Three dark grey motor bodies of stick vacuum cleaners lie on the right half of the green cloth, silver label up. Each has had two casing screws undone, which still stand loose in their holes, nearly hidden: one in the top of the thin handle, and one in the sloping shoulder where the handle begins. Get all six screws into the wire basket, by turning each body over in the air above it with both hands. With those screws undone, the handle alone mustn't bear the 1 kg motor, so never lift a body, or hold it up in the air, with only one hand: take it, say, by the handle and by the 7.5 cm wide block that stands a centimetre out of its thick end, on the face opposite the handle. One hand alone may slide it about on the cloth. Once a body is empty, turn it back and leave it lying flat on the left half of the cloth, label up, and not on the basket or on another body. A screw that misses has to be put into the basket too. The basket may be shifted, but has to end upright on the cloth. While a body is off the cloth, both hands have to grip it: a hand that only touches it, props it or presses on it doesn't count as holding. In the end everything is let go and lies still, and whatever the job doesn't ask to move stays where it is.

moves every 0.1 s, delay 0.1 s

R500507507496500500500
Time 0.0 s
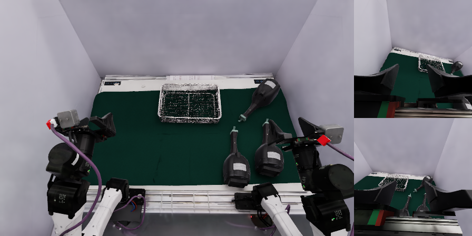C557 R578634327492479597600499508086 L429640337496497600597476504086

R499515513492501501500
R499526523485501501500
R499536532480503501500
R499533528482502501500
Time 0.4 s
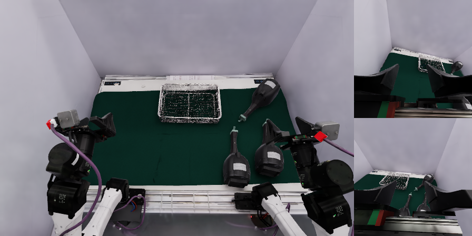C557 R579640333497491600600499503086 L429640337496497600597476504086

R496534526482499502500
R487535523482494504500
R484531521484493504500
R487536524481496504500
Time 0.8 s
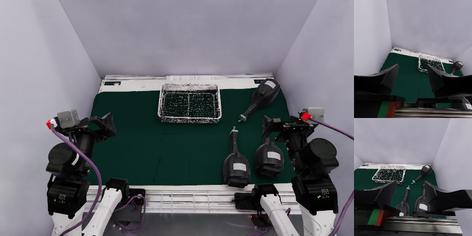C557 R578650341497509600600501503086 L429640337496497600597476504086

R490539525480498503500
R493535521482500503500
R494536520482501503500
R495537519482502503500
